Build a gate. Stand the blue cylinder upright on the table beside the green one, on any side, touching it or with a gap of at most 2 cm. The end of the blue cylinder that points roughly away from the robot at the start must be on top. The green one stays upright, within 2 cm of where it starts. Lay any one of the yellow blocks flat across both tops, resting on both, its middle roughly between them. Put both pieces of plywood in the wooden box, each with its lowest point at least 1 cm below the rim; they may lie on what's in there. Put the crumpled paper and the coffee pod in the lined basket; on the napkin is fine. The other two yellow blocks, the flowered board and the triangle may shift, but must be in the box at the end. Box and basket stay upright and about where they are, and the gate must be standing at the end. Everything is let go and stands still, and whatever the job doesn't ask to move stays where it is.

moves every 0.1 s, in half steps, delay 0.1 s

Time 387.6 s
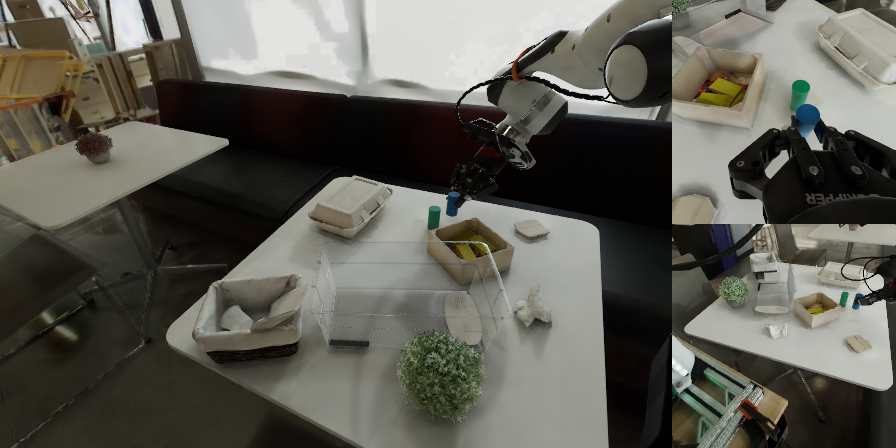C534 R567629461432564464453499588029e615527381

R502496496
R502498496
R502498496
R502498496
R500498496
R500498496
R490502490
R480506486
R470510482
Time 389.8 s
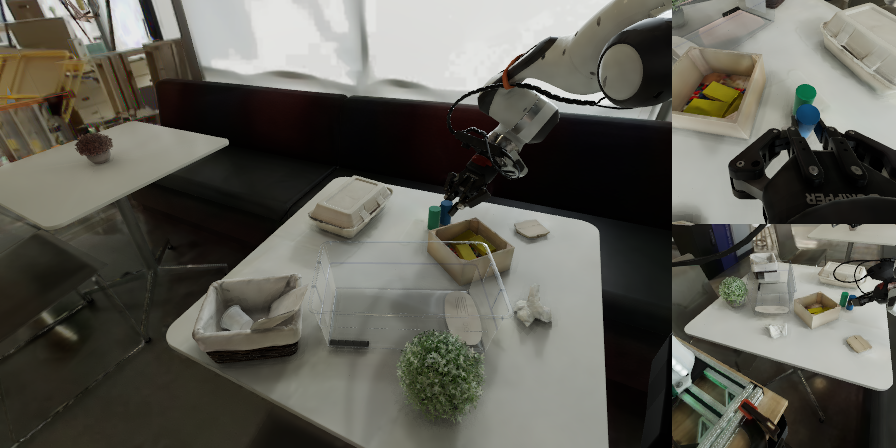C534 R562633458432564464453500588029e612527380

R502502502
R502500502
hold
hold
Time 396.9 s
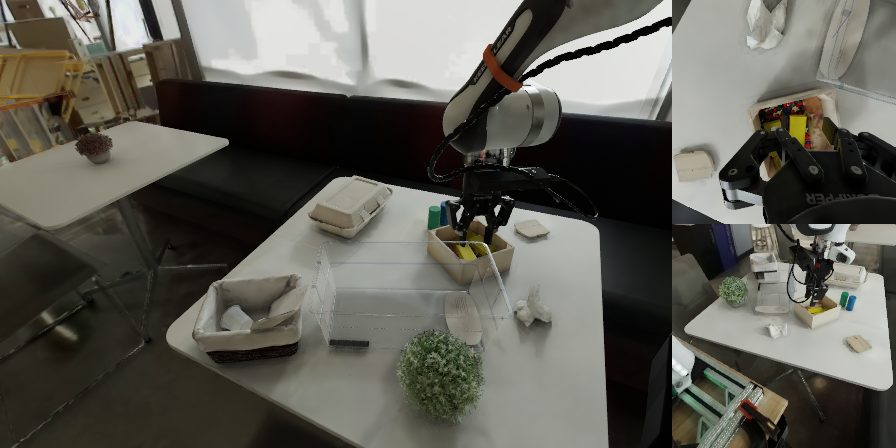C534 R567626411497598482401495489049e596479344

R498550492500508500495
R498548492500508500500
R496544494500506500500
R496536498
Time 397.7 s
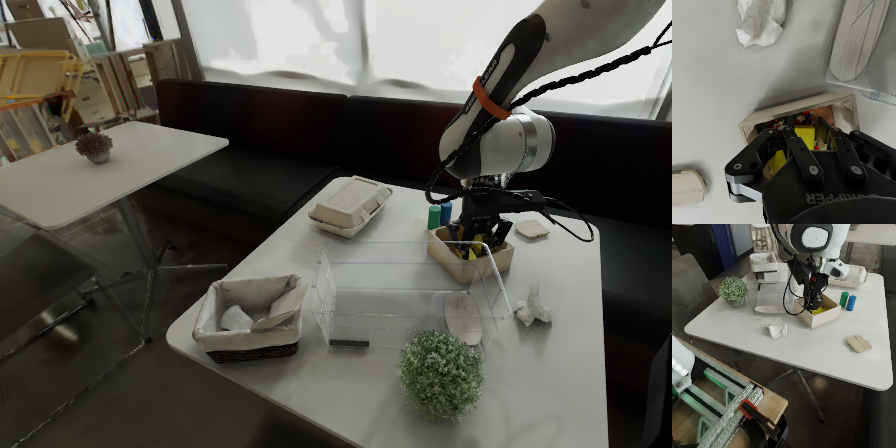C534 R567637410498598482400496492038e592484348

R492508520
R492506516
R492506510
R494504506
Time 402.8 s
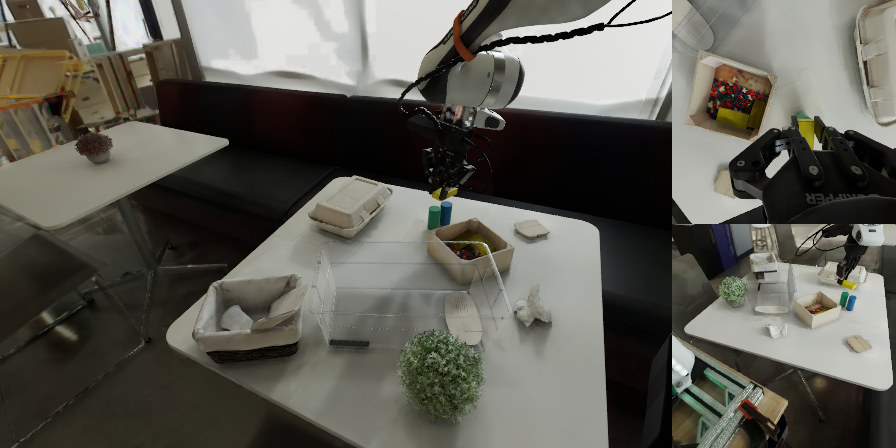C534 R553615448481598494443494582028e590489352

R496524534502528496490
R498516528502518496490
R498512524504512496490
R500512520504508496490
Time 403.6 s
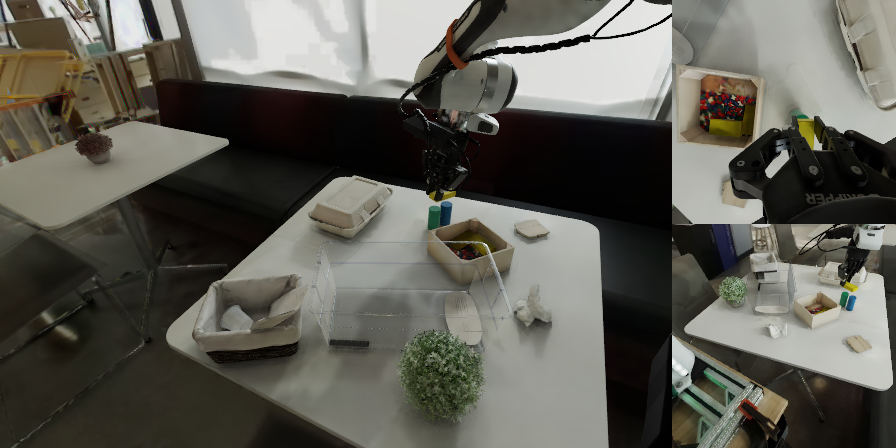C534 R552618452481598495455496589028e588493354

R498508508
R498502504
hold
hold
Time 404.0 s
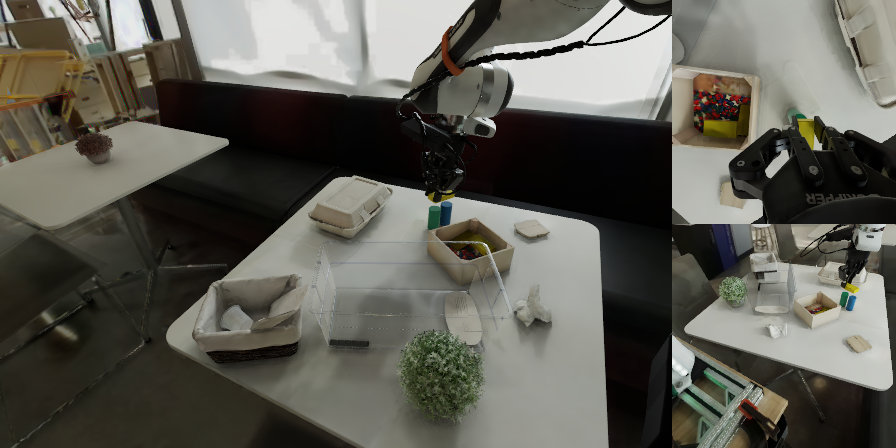C534 R552619453482598497456495590028e587494355

R502496500
hold
hold
R500498496
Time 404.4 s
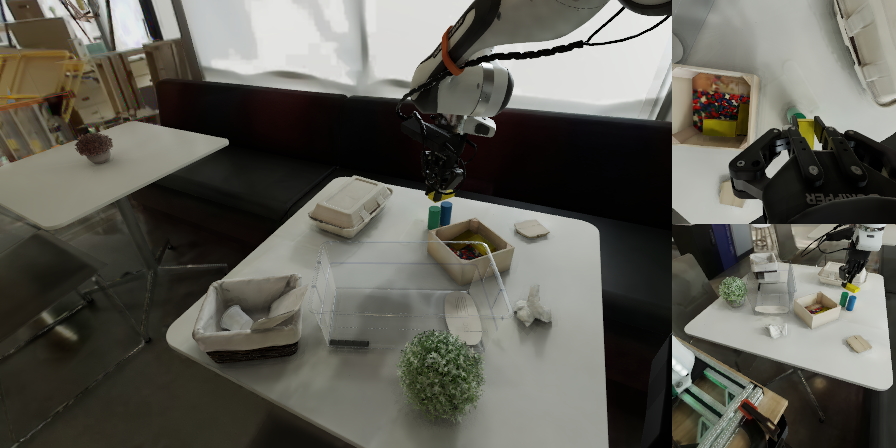C534 R552619453482598497457495590028e587495355

R500498496
R500498496
R500498496
R500508496
R502516498
R502524498
R502532498
R502534500
R500532500
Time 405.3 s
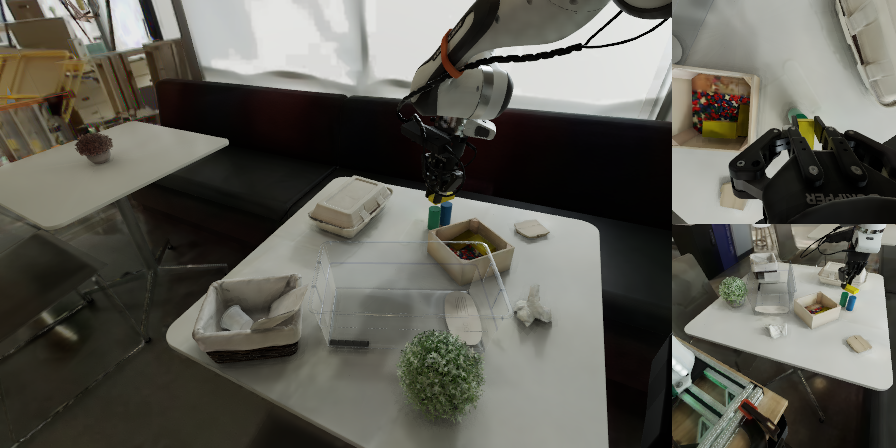C534 R552621453482598497457495590028e587495355

R500528502
R500524504
R500516504
R500512506
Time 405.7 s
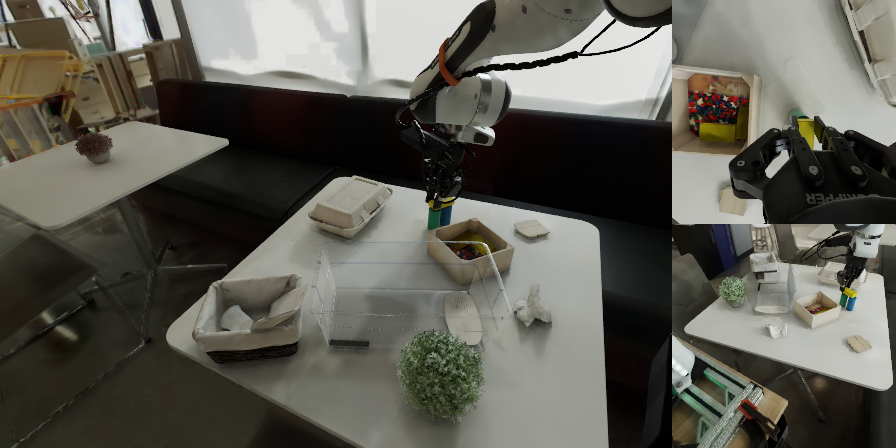C534 R552624452483598497458496591028e586497356

R498508506
R498508506
R498508506
R498508506
R500508504
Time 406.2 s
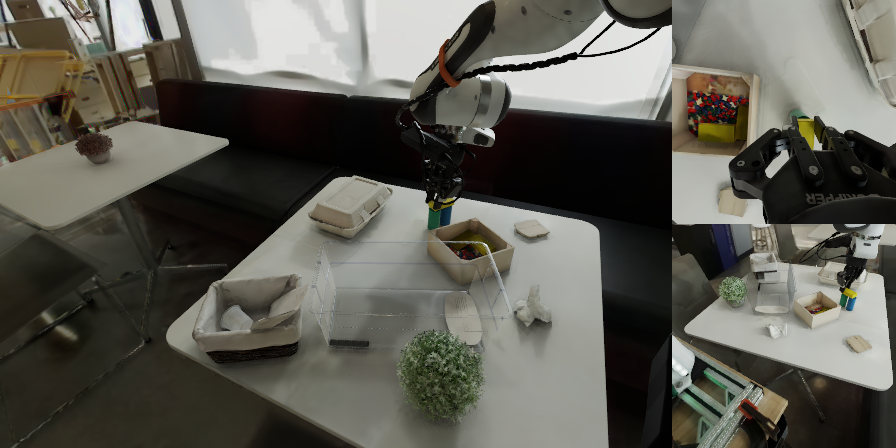C534 R552624453482598497457495590028e586497356

R500506504
R498502504
hold
hold
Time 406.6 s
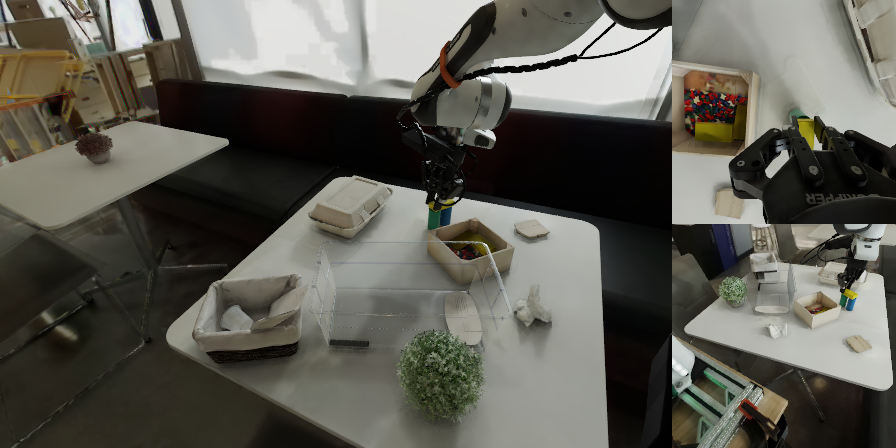C534 R553625453482598497456495590028e586497357

hold
hold
hold
hold
R502500498498500500516
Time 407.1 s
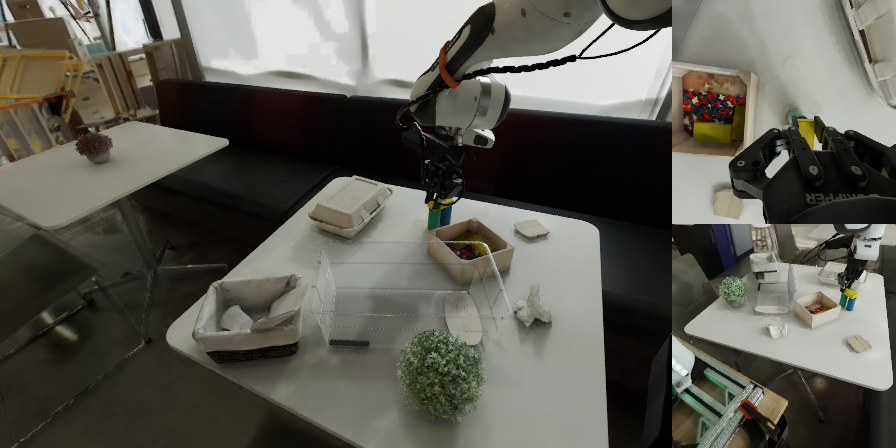C534 R552625453482598497456494590028e586498357

R502500498498500500516
R502500498498500500516
R500500498498500500510
hold
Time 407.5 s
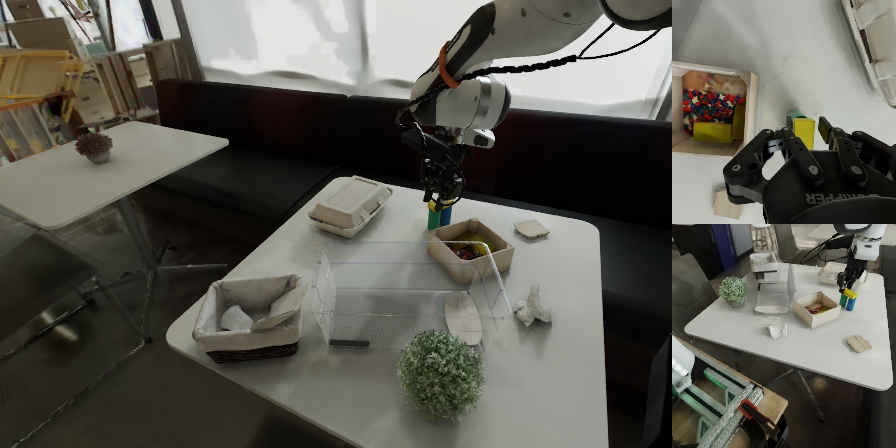C534 R552625453482598497456494590043e586498357

hold
hold
hold
hold
hold
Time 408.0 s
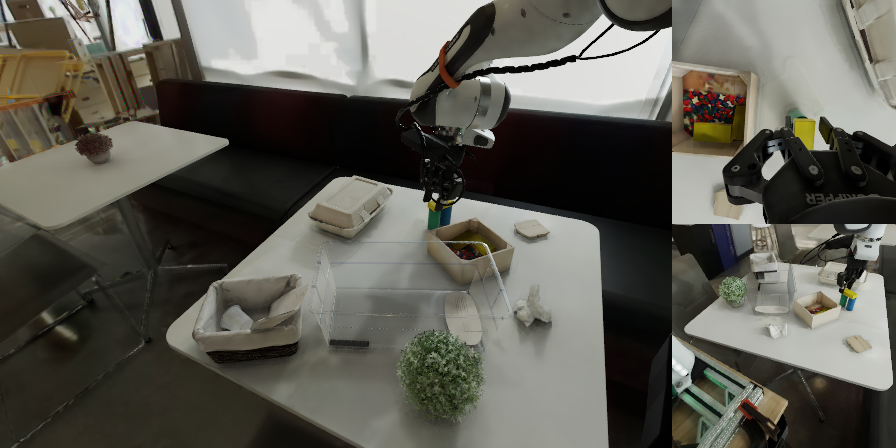C534 R552625453482598497456495590044e586498357

hold
hold
hold
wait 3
R504486496500500500532
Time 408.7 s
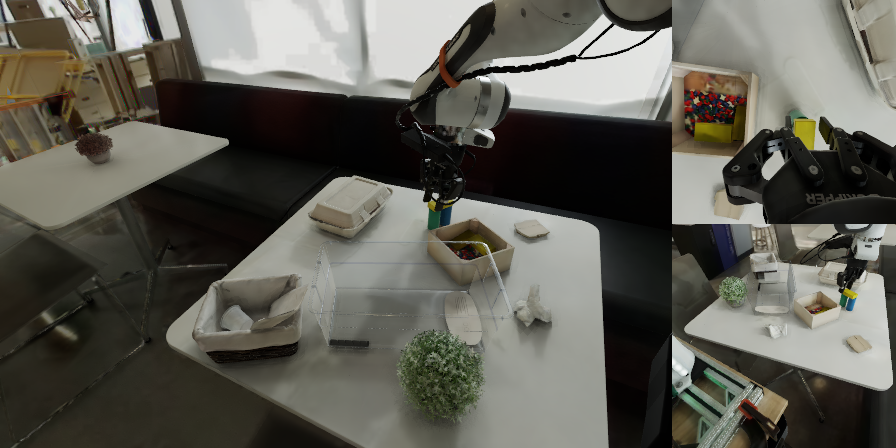C534 R552625453482598496456495590044e586498357

R506474490500500500532
R512456490500500498530
R518442488500500498521
R550436482502504494512
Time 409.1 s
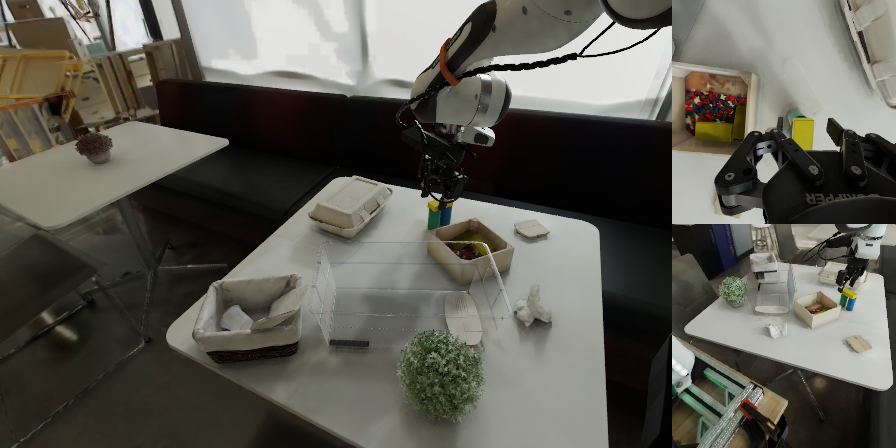C534 R552623454481598496456495590069e587497357

R580440476502508492500
R616460468500514488500
R640478462500516486500
R652502459500518484500
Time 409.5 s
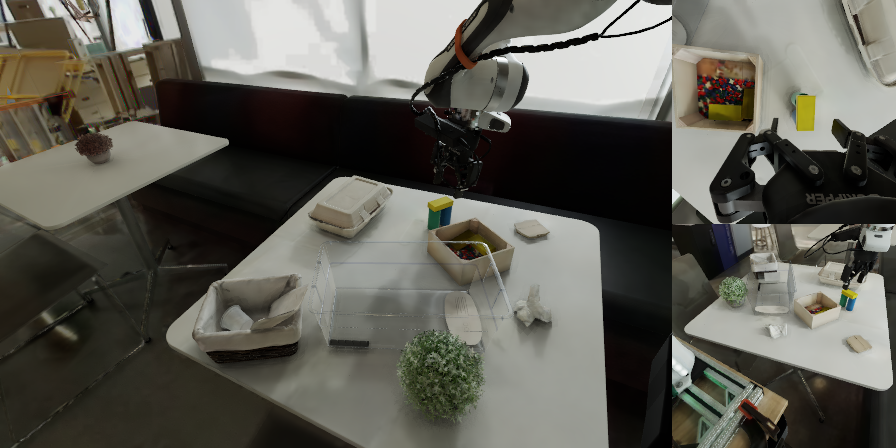C534 R563617454484599498460495591076e590492355

R654518459502518484500
R654534461504518486500
R654544461504516486500
R646546463504514486500
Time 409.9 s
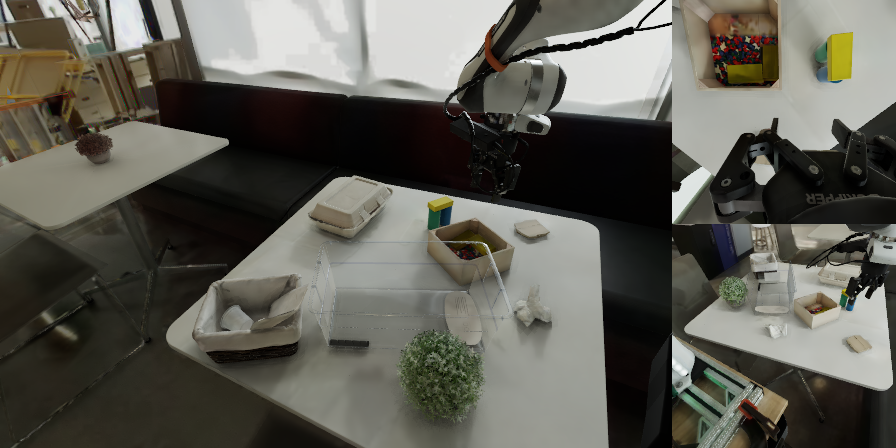C534 R586621451490600498470499595076e594489354

R640544468504512488500
R618536474504510488500
R602532478504508488500
R576522484506506490500
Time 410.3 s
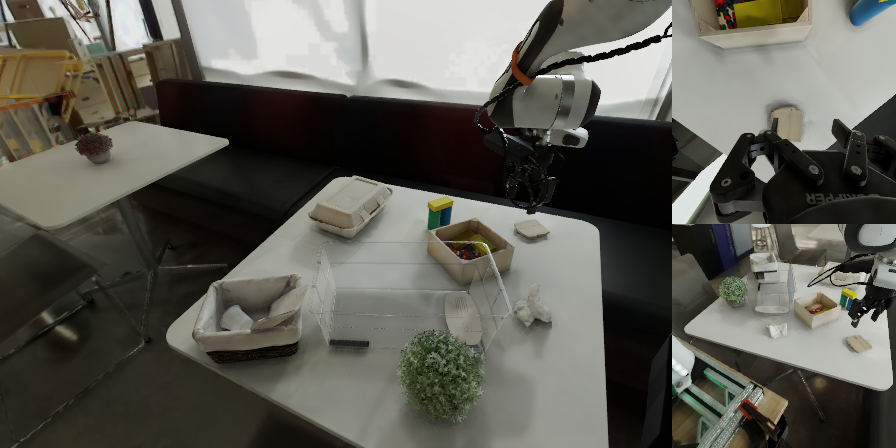C534 R606628447496600497478502597076e597489357

R558516488506504492500
R536508492506502494500
R522502494506500496500
R512500496506498496500
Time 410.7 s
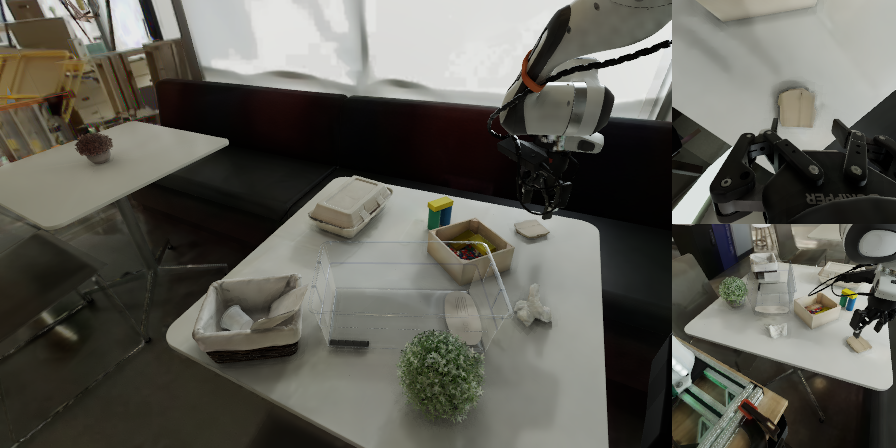C534 R614631446498600497481502598076e598490358

R508498496506498498500
R508500496506498498500
R508500496506498498500
R506498494
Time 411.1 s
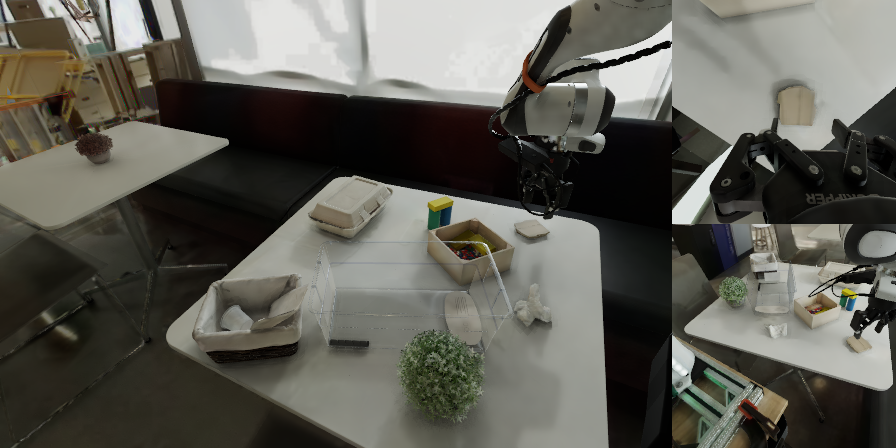C534 R615631446499600499481501598076e598490358

R502498494
R496494494
R494492496
R494492498
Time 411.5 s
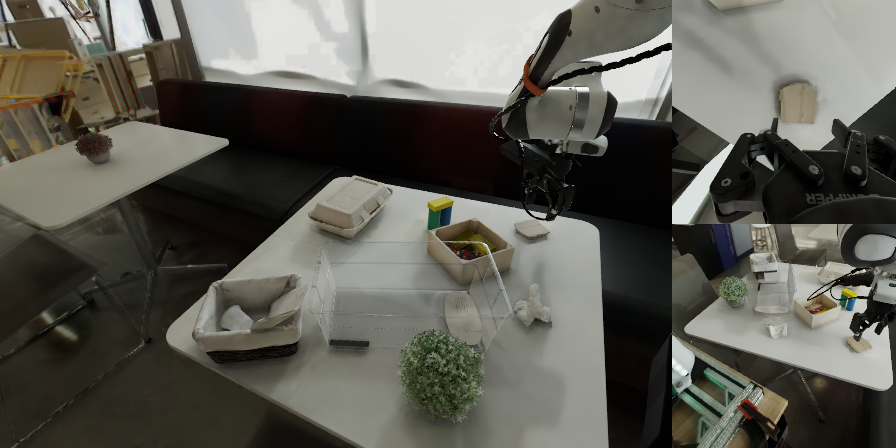C534 R616631446500600500480500598076e598490358

R498492498
R500496498
hold
hold
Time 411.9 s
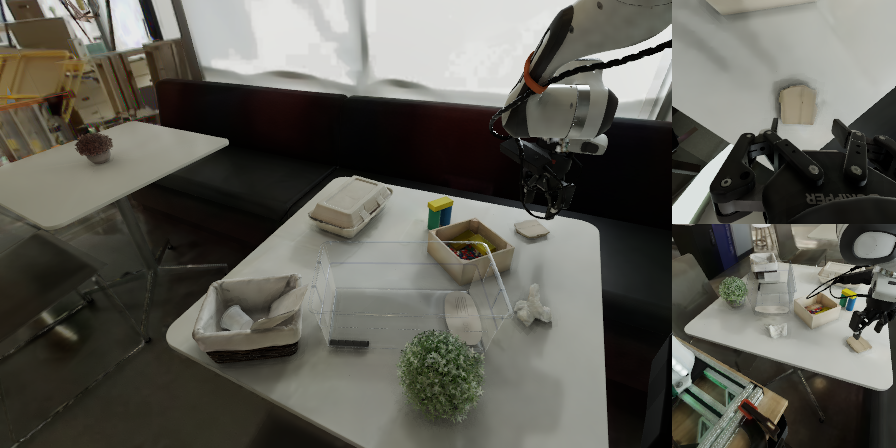C534 R615630445499600500480499598076e598489357

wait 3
R504518500
R508536500498502498500
R510552500
R510566504
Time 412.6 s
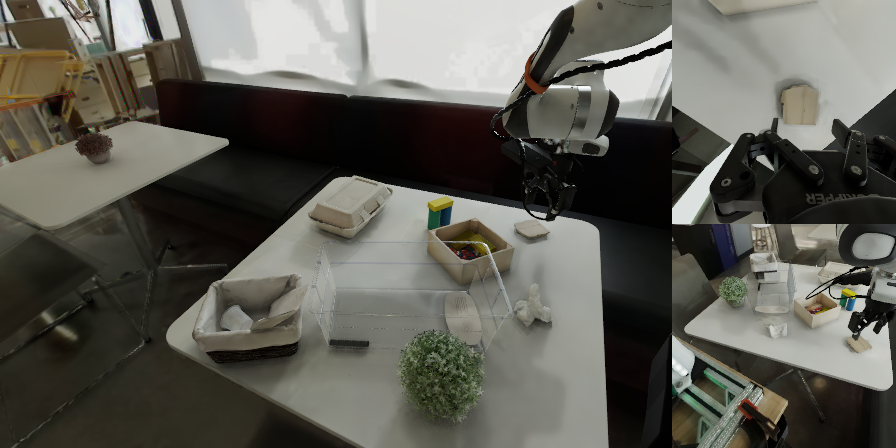C534 R616631444499600500481500598076e598490357

R506566508
R504560512
R502548516
R500538518
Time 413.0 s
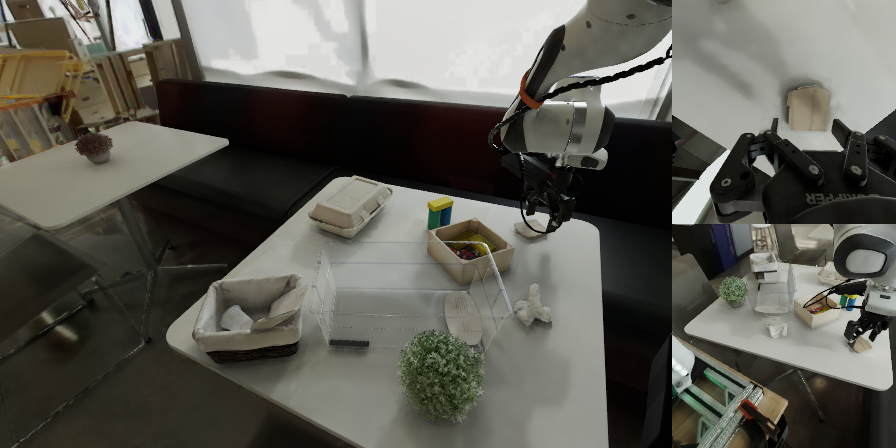C534 R617639443500600499481501598076e597493360

R498526520
R498520520
R498516518
R498516518
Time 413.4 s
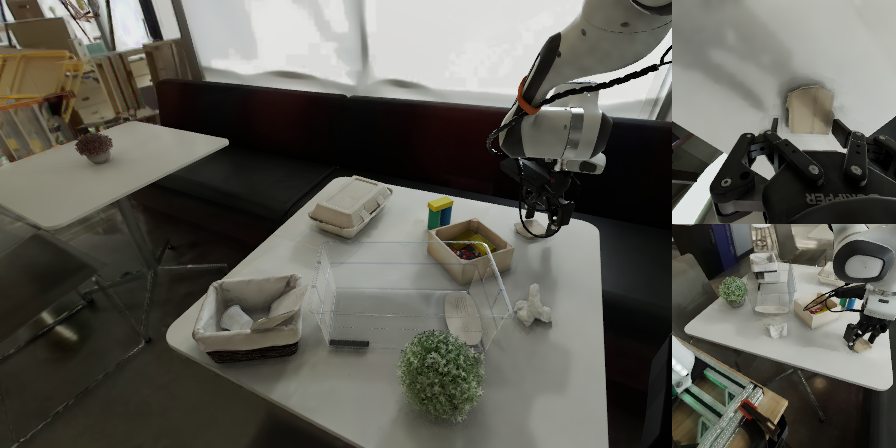C534 R617641443500600499481501598076e597495361

R498516516
R500516514
R500512510
R500506506
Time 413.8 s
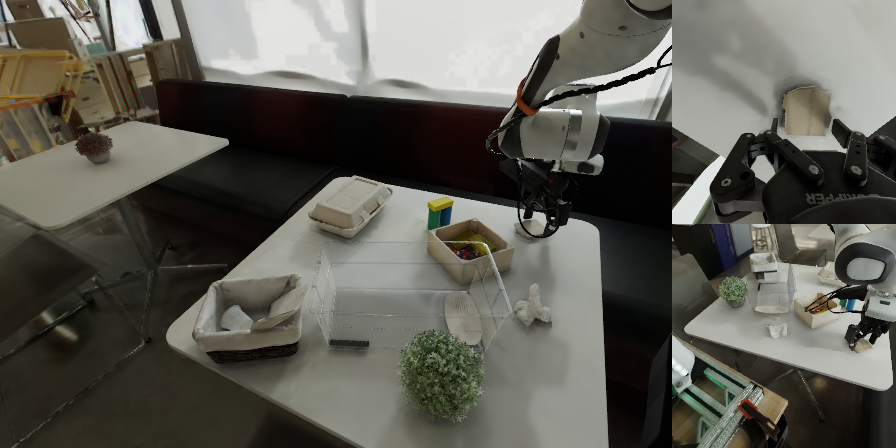C534 R617642444500600499481501598076e597496362

hold
hold
R498496498
R498496498
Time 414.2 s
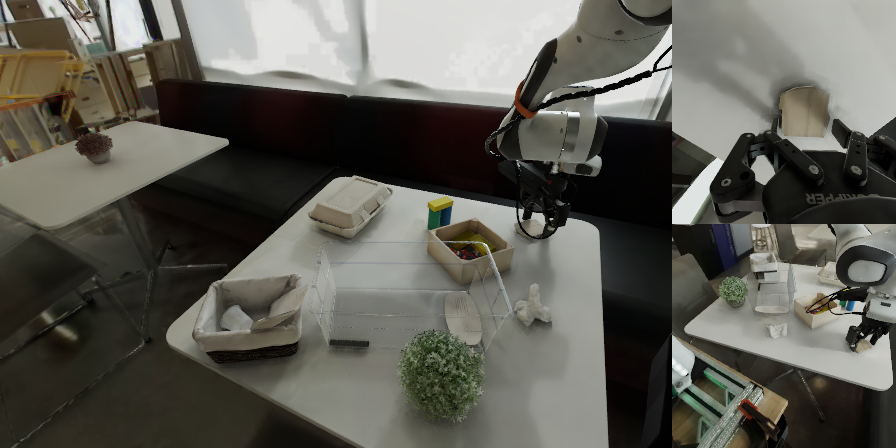C534 R617643445500600499481501598076e597497363

R500498496
R500498496
R500498496
R500498496
R500498496
R500498496
R500498496500502502460
R500498496500502502460
R500498496500500500460
R500496496500500500460
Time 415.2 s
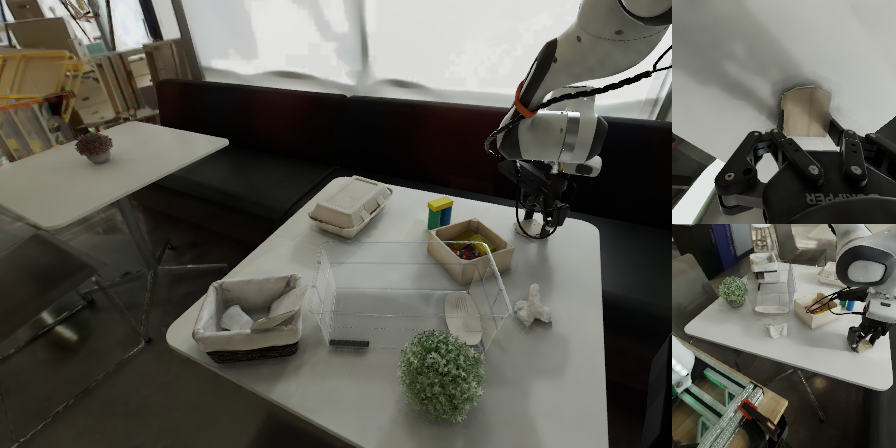C534 R617643445500600500482500598064e597497363

R500498496500500500460
R500498498500500500460
R500498498500500500460
hold
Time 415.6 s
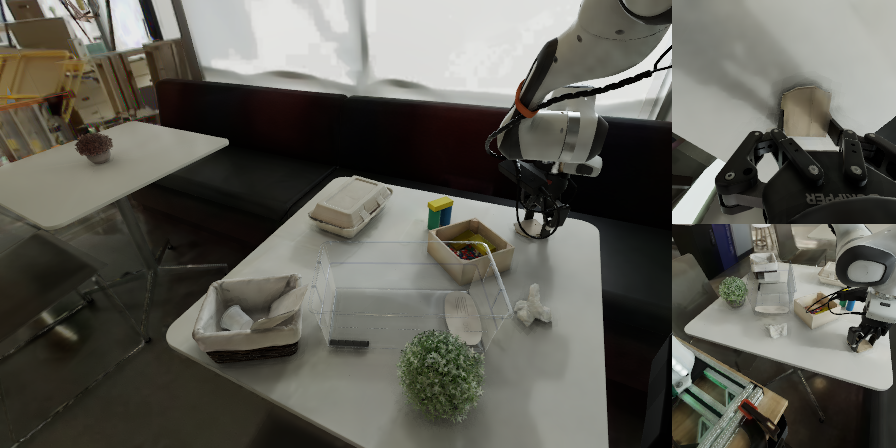C534 R617643445500600500482500598063e597497363

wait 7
R500486494
R502470488
R496452486
R492436484
R460422472500496498490
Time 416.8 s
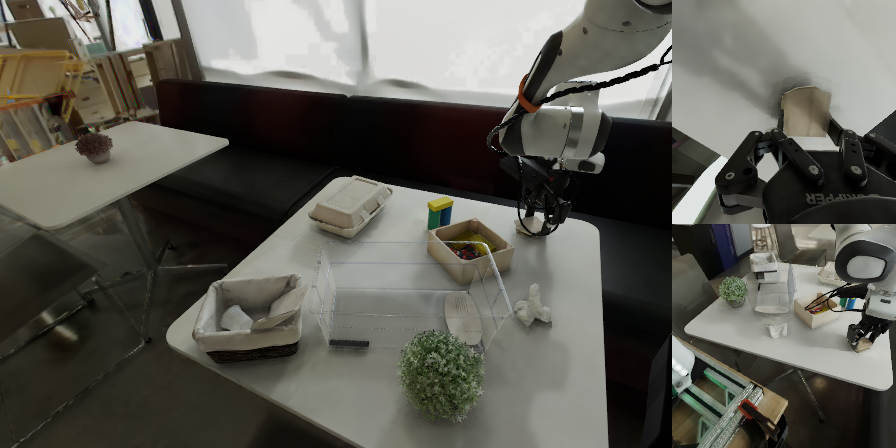C534 R616639445499600501482499598063e598494361

R430412456498494498490
R396408440496494498490
R376406428494492500490
R364416418494492500490
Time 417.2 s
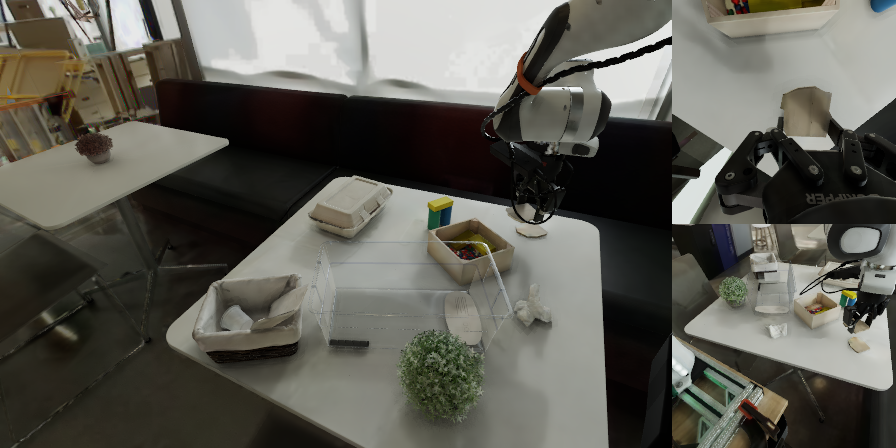C534 R605627441500600503477497597063e596486352

R364428412494492500490
R368456410494492498490
R374480410494490498490
R396508422494492496490
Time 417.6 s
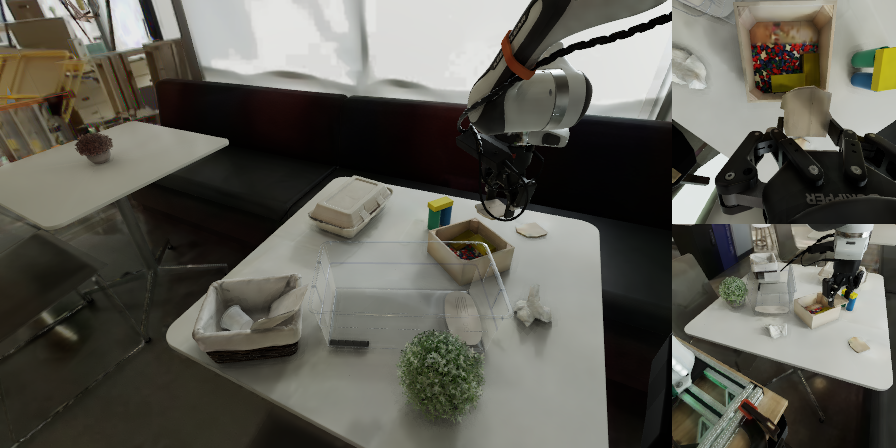C534 R582618430498600502470497595063e594478340

R414526438494494496490
R442530460496496496490
R462530478
R484524496
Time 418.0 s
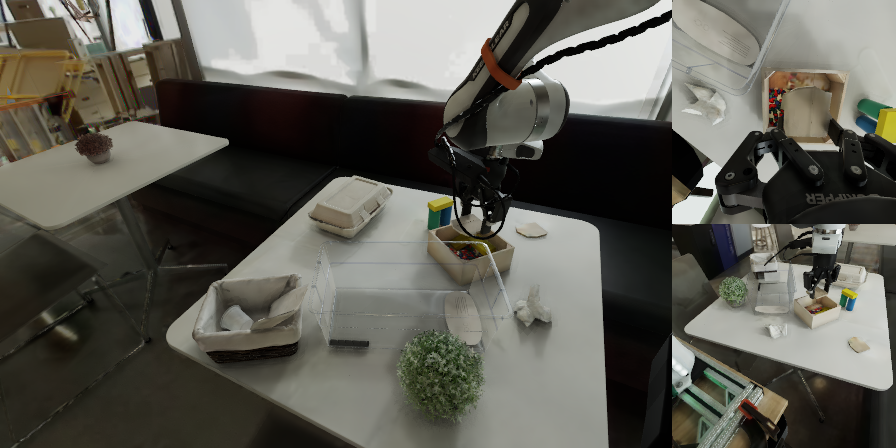C534 R567620419497600499464500593063e591476335

R496520506502504494490
R502514510502504496490
R502512510502506496490
R502512510502506496490
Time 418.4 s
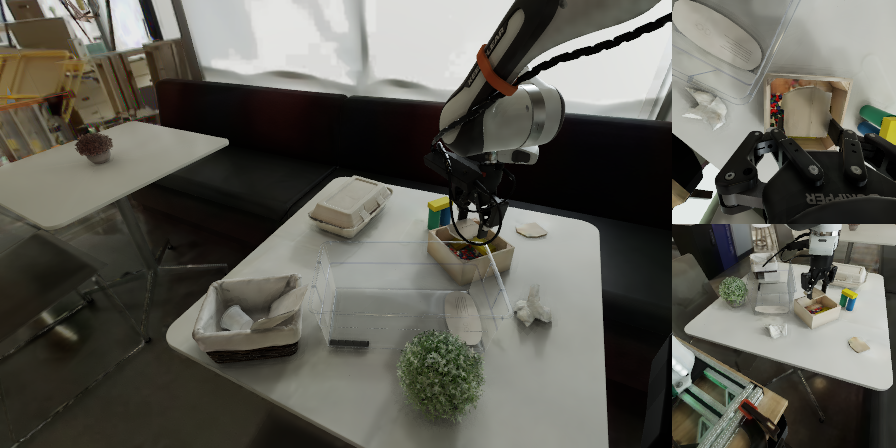C534 R566621418498600499463500593063e590477335

R502512510502506496490
R500510508
R500508508
R498504508
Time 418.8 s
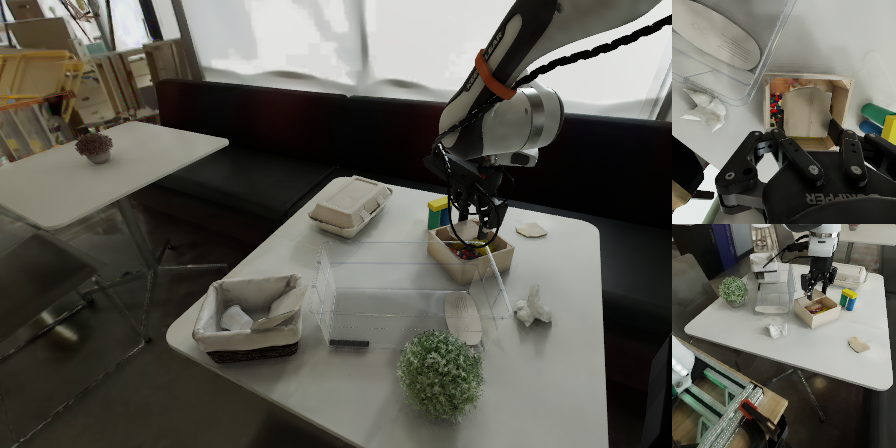C534 R566622418499600500465500594063e589478335

R498500508
R498498506
R500498502
R500498500
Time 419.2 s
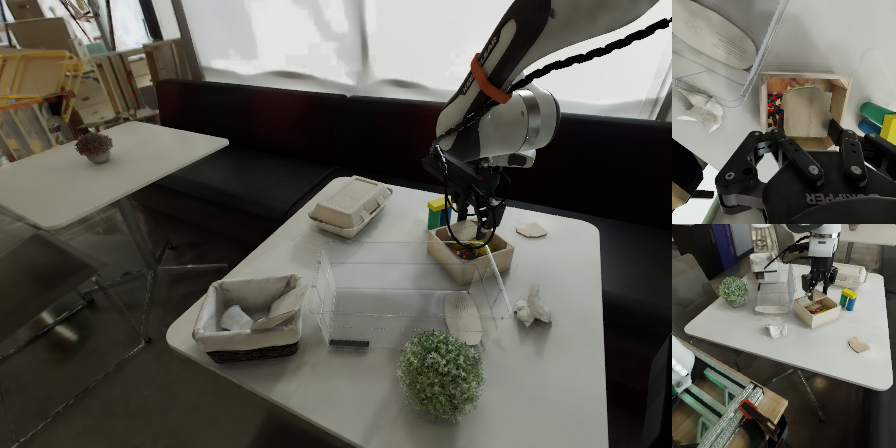C534 R566623420500600501465499594063e588478335

hold
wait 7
R502512494
R502524492
R504538490
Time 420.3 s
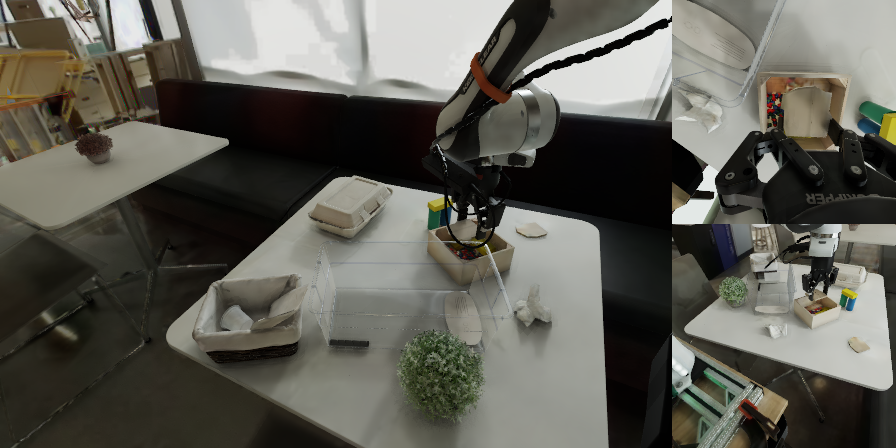C534 R566623420500600501466499594063e587479335

R504548490
R506552496
R506554504
R504548510
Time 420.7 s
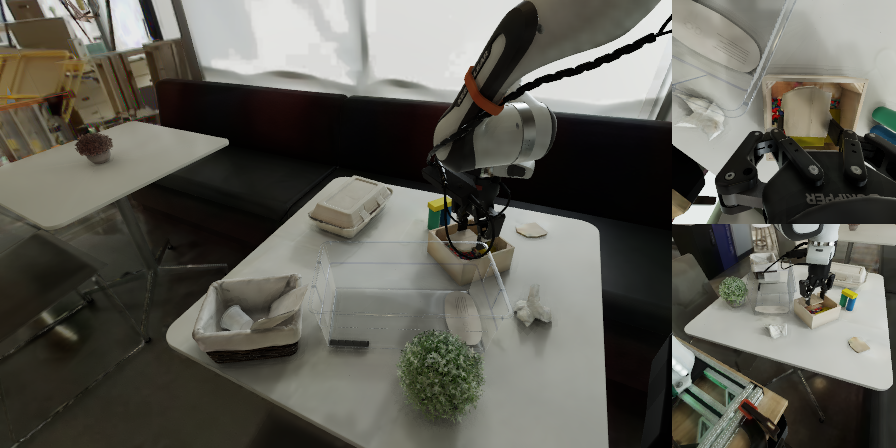C534 R566629417500600498466502594063e585481337

R502540512
R500526514
R500516516
R498508514
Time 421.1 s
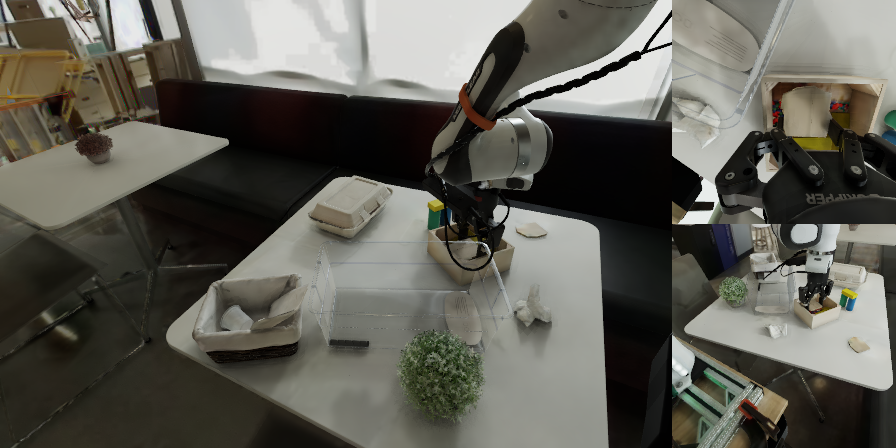C534 R567634416501600498466502594063e583484339

R498504514
R498504512
R500504512
R500504510
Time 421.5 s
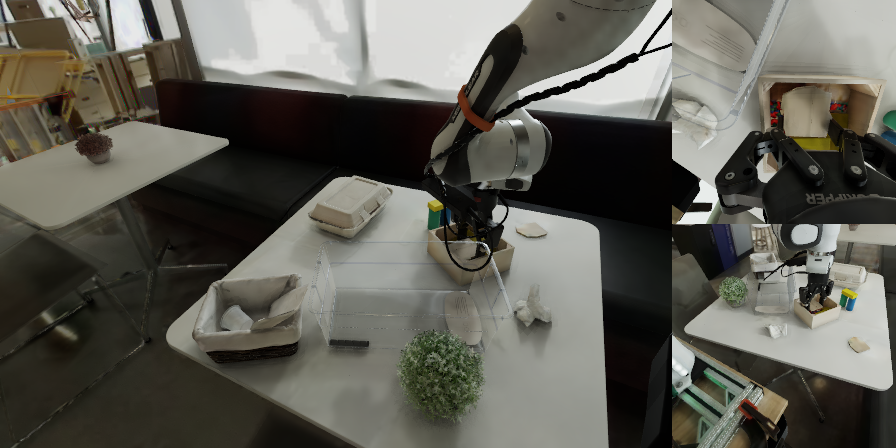C534 R566634417500600499466501594063e583484340

R502504506
hold
hold
hold
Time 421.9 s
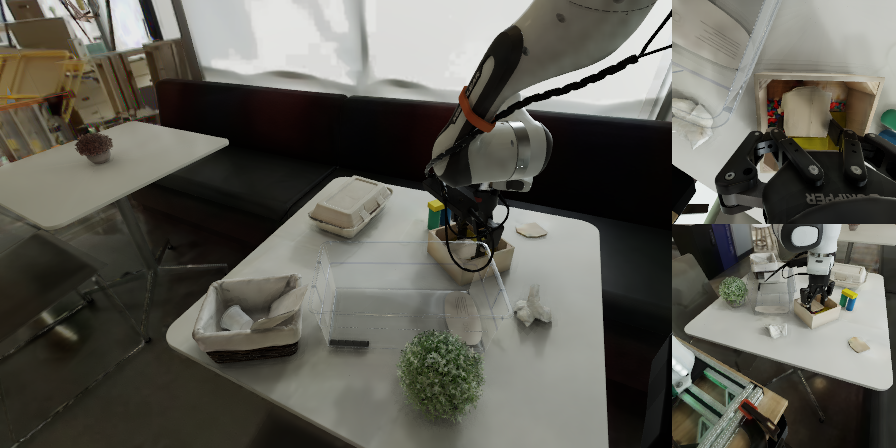C534 R567635418500600500466500594063e583485341

hold
hold
R500498500500500500514
R500498500500500500509
R500498500500500500509
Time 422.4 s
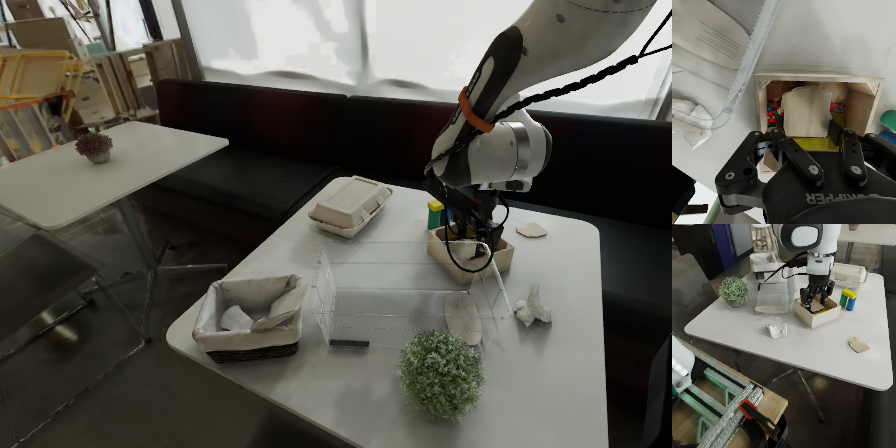C534 R566635418500600500465500594065e583485341

hold
hold
hold
hold
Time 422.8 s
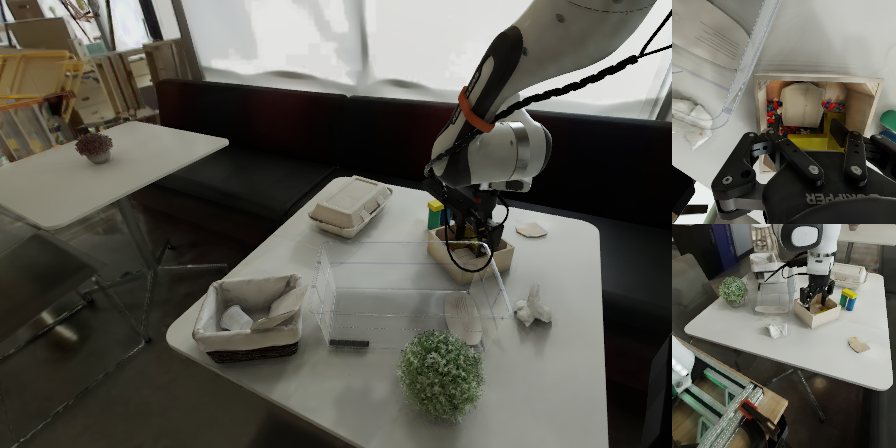C534 R566635418500600500465500594072e583485340

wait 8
R504486494
R506472490
R506454490
R506438486
R518436486496502500500
R530438488494504500500
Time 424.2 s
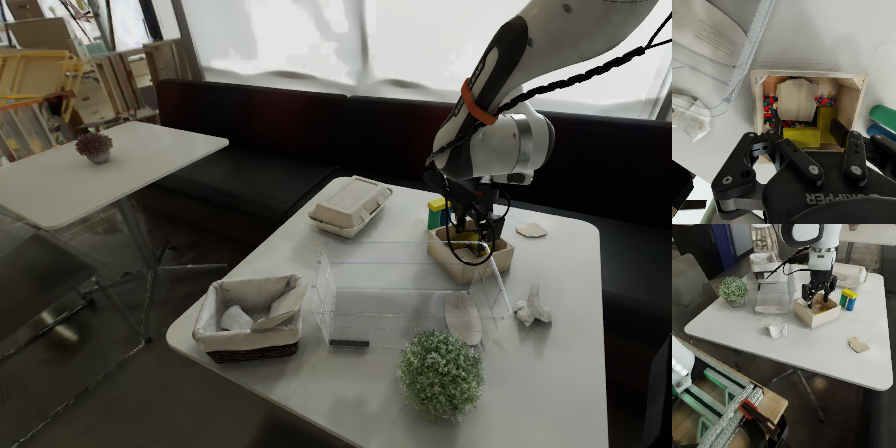C534 R567630420499600502465497594072e584483339

R552444500494508500500
R570448512494510498500
R592458526494512498500
R606470538494512498500
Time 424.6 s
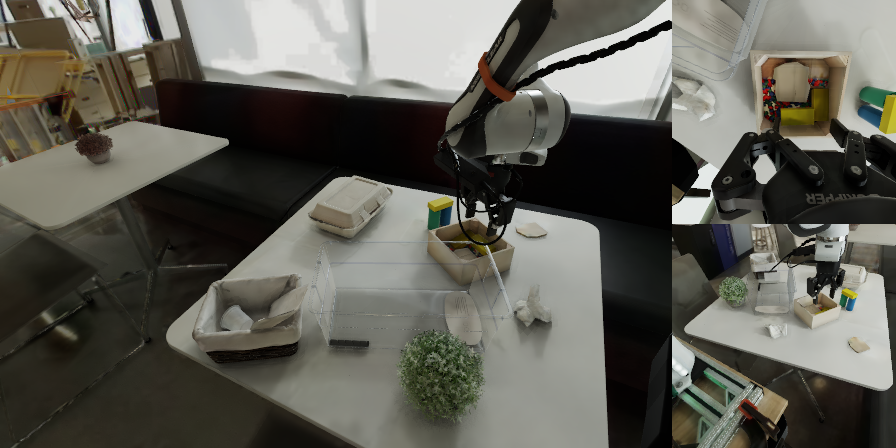C534 R574622424499600503468497595072e589479337

R620490548494512500500
R628506556492510500500
R626526558492510500500
R622544562494510500500
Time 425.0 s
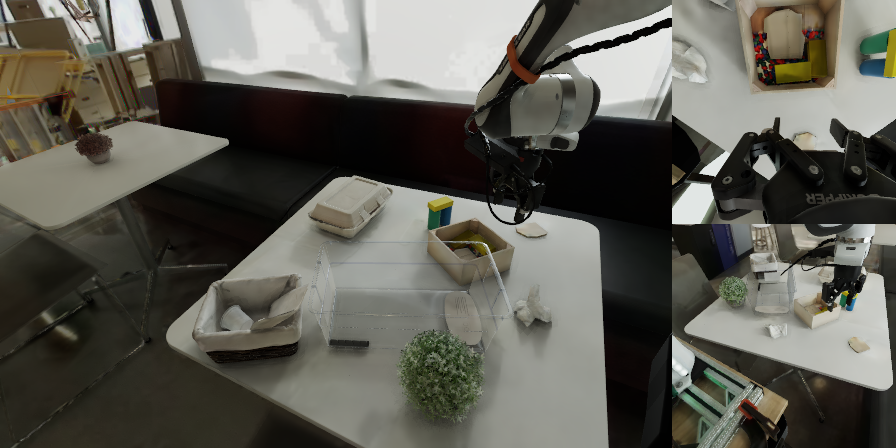C534 R592620432499600502475498597072e594479342

R598556556494510500500
R580564548494508500500
R552556536494506500500
R534548528494504500500
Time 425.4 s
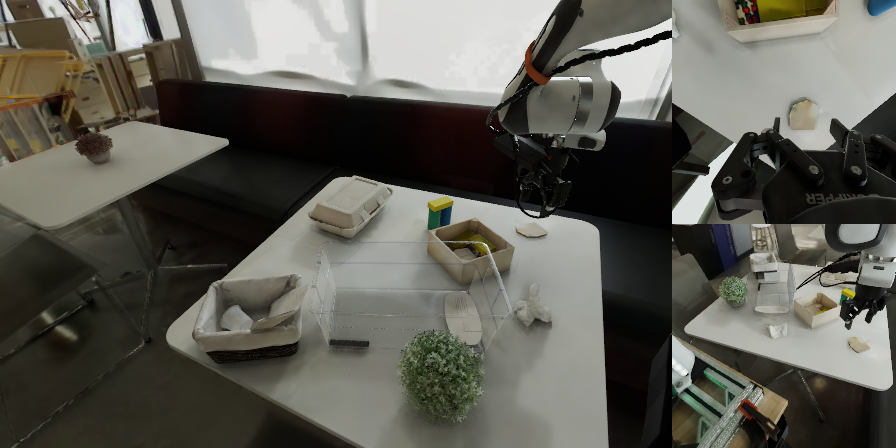C534 R610625440500600502480498598072e597483351

R512532518
R500520510
R492512504
R492508500
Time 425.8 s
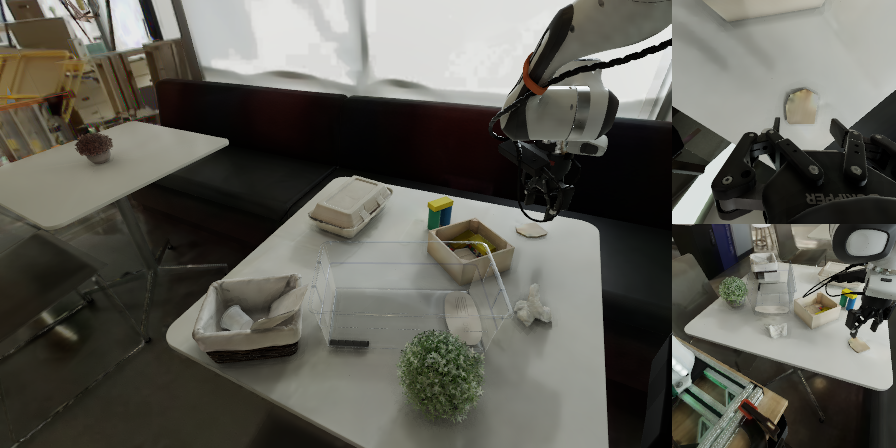C534 R614630443501600502481499598072e597488355

R492506498
R494506498
R496506500
R500506500
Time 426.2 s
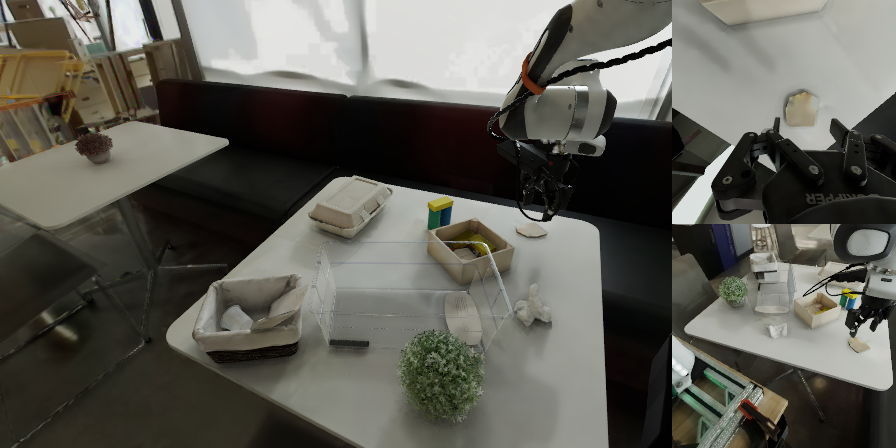C534 R613630443500600500481500598072e597488355

hold
hold
hold
hold
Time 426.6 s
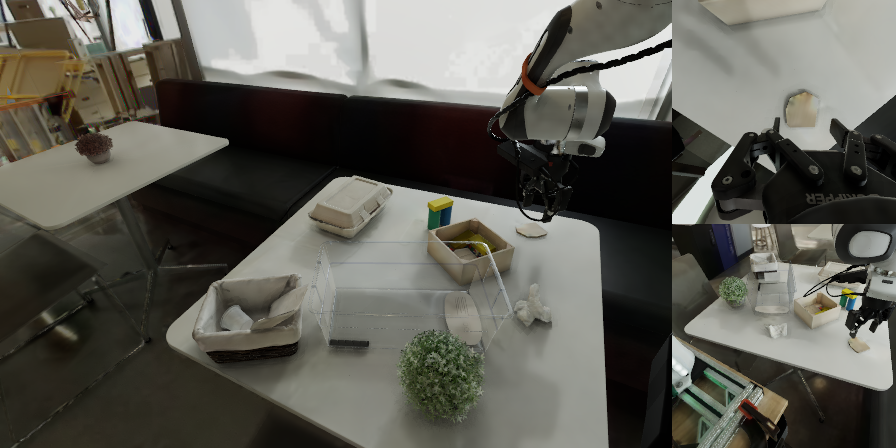C534 R613631443500600499482501598072e597489356

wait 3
R498514500
R498532500
R500548502
R504558504
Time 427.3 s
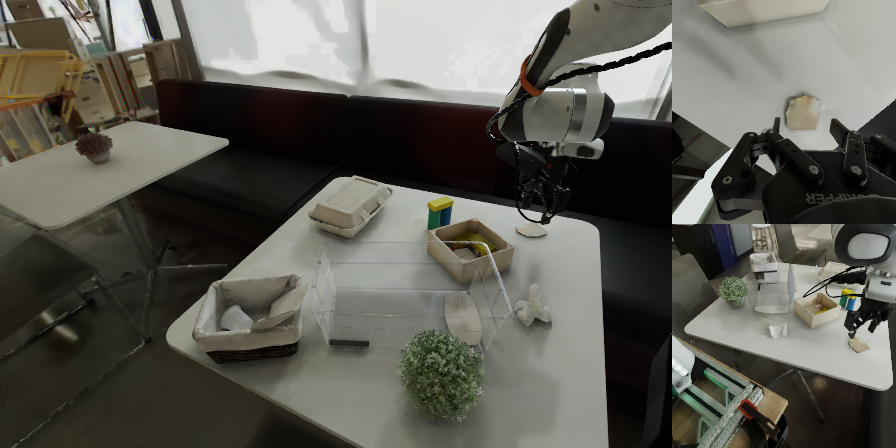C534 R612633442499600499481501598072e597490357

R506554508
R508546512506498496500
R506534514506498496500
R506524514506500496500
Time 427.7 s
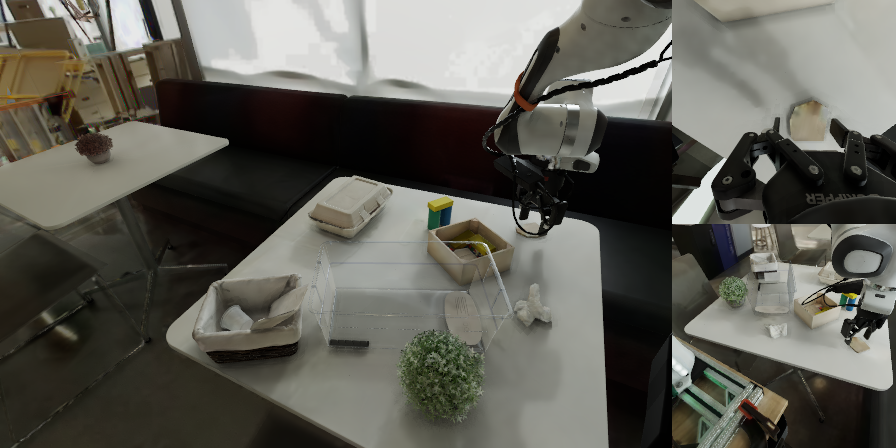C534 R612640442498600497481503598072e597494360

R506514514506500498500
R506506514506500498500
R506502512506500498500
R506500512506500498500
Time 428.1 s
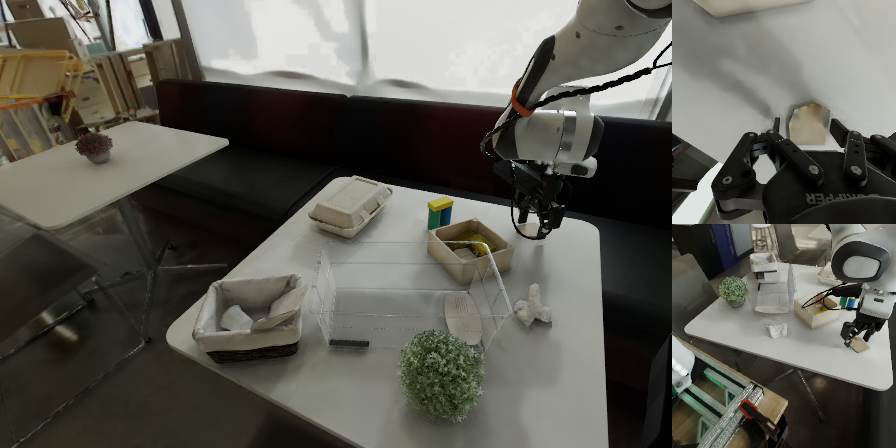C534 R612642442498600497481502598072e596496361

R504502510506500498500
R504502508506500498500
R504502506
R504502502
